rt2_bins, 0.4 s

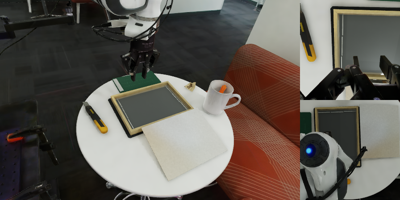R 558 113 158, -5 0 -100, 100 9 -5, 41. Camera 326 -390 551, 37 64 -67, 90 -43 9

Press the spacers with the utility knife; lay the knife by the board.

0 81 129 126 188 131 138 137
